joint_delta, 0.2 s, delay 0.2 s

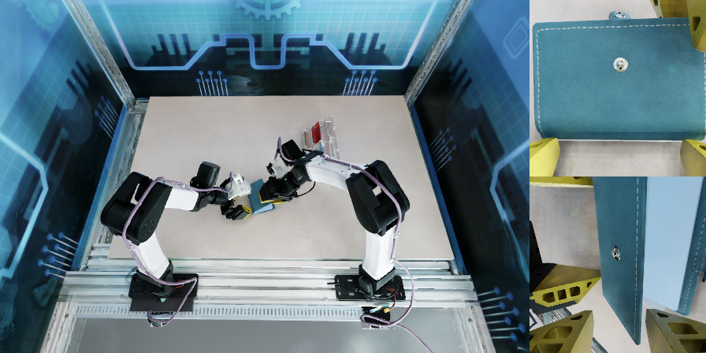R joints 34 111 69 -34 -38 23, 263 -1 56, -18 62 -76, 21 -73 -65, 34. L joints -23 101 36 13 37 37, 283 75 17, 20 -73 -65, -96 -28 2, 79. Camera -159 -6 953, 50 1 -87, 1 -100 -1

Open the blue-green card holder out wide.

R498502502492510501500 L500500500501500500501
